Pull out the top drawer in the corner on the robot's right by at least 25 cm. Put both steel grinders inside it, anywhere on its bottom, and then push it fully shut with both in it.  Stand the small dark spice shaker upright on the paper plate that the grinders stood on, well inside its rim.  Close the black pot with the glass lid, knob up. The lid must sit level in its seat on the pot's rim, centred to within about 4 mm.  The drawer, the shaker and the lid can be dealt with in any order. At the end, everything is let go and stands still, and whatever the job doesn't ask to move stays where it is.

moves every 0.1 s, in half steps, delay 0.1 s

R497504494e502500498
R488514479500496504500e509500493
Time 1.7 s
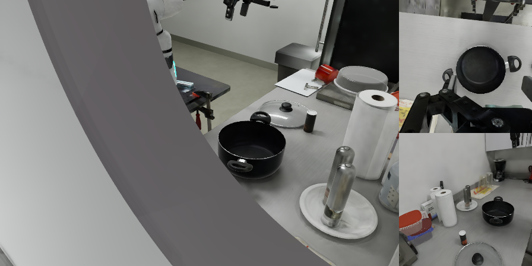C534 R526570507484599501556508582088e449495588

R472532453499492506500e518498484
R451554421499486512500e529498473
R426576393500480516500e540498460
R402596372504474520500e549500444
R380614362508468523500e553502431
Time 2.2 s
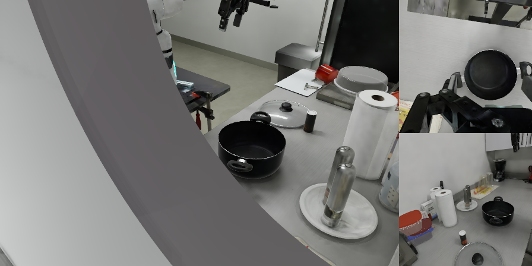C534 R519578497479598499551512585088e452494584

R357628358512464525500e554506417
R334640364517458528500e551512406
R313650374523454528500e546518396
R295658390530448527500e537526387
R281664411538446524500e525534382
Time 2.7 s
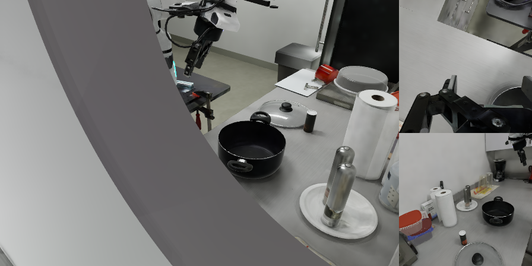C534 R488603472463593501528510595088e460496569

R273668436544442522500e512540377
R343618461533458513500e502532412
R345620481535456509500e492536413
R339626501542450506500e482542412
R315644523550444503500e469550405
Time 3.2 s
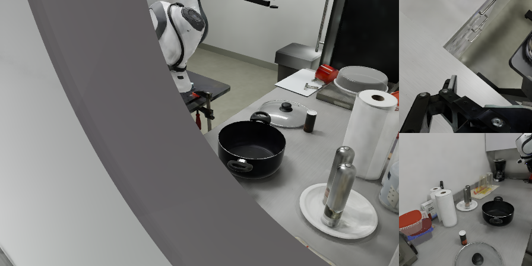C534 R450631463450586510500488599088e462503549

R301658546554444499500e457558400
R307662566557446493500e447564401
R328654580555448489500e442566410
R355640589552450485500e439564424
R383622589548454480500e442560438
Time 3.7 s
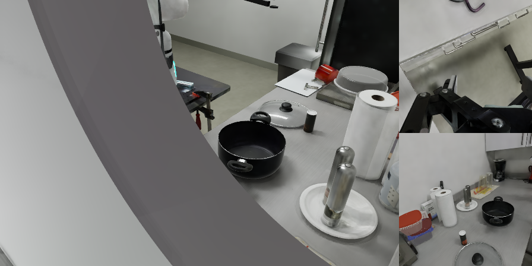C534 R414659476446581523469455584088e454513533

R408604586542460480500e444552451
R429584574534466481500e453544463
R448562557526472484500e462534474
R468540537517480488500e473520485
R484520517509486491500e484510495
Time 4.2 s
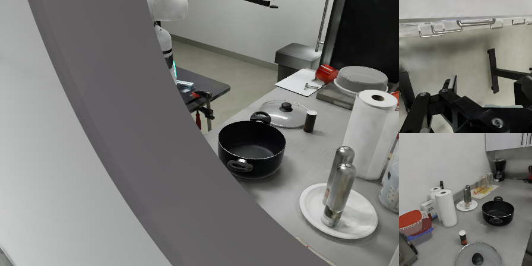C534 R397678492449580532448442563088e445522524

R494506501503490494500
R496498496500492496500
R496496496500494498500
R494496495
R494496495
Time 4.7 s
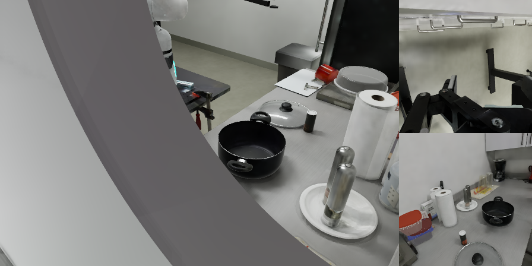C534 R396680493449580533445441559088e443524523

R496496498
R496496498
R496496500
R498496500
hold
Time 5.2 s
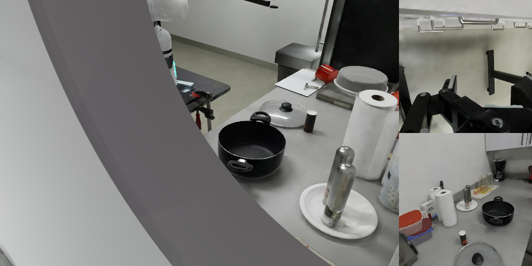C534 R396680493449580532444441558088e443524523

hold
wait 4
R487518505498500502486
R475536506496500504486
R463552507493502505476
R457568506493504507485
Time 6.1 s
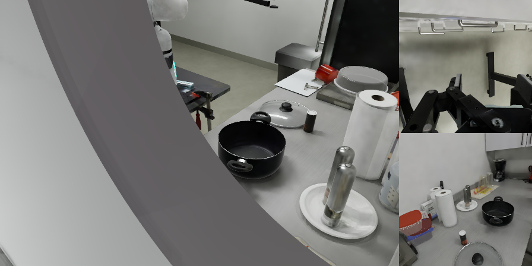C534 R394680493448580530443442558075e443524522

R453578504491504507473
R452582496491504509481
R449582491489504511477
R447582489487504513486
R443580487482504516475
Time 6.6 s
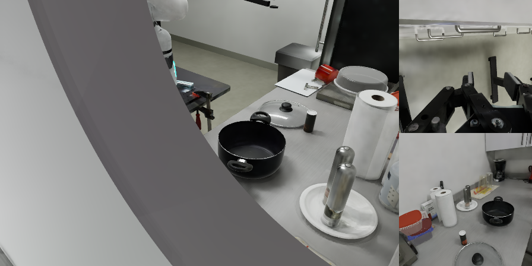C534 R386690495447580527445443561043e441532517

R441578486480502520483
R441572484473502526480
R446564481471500527489
R456552480475500526490
R462544476476500524492
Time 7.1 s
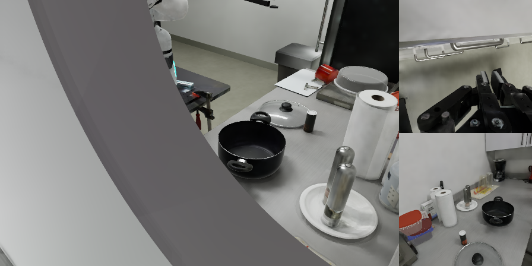C534 R376699496439577517451446568012e443544510

R464538475476500524493
R466534475476500522495
R468530477478500518500
R476526480483500512500
R478524480483500512500
